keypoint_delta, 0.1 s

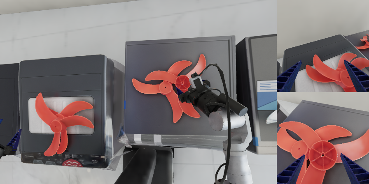R 68 819 90, -49 66 57, 85 19 50, 89. L -662 561 -100, 37 29 88, 92 0 -39, 103. Camera 894, -20 98 6, 98 20 0

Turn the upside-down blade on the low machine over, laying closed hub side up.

R495513505503501503495499498
